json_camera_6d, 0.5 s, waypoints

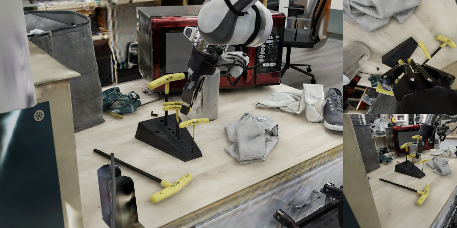R 40 -15 1071, -29 85 43, -32 34 -88, 16. Camera 533, 0 -92 -40
{"arm": {"position": [0.040, -0.015, 1.071], "rotation": [0.901, 0.395, -0.178, -0.323, 0.337, -0.884], "gripper": 0.016}}

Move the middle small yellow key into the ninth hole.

{"arm": {"position": [0.042, -0.022, 1.065], "rotation": [0.892, 0.423, -0.159, -0.321, 0.347, -0.881], "gripper": 0.000}}
